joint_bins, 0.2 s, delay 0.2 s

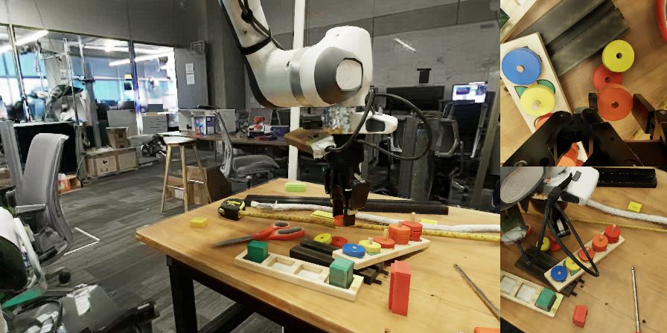R joints 6 21 -4 -121 2 143 28, 583 24 61, 1 0 -100, 46 89 0, 35. Camera 63 -305 298, 63 74 -22, 76 -65 -3

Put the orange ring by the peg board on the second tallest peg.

121 135 128 139 128 120 107 0
